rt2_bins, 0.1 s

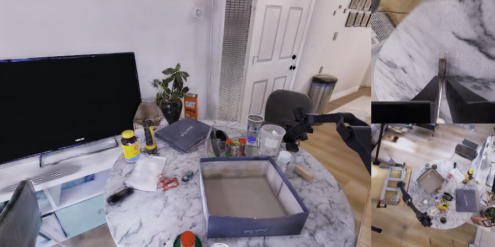R 468 -414 20, 53 -20 -82, -55 66 -52, 5. Camera 181 588 599, 66 -59 -46, -67 -74 -1

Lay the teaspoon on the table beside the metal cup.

0 128 129 128 128 129 128 197
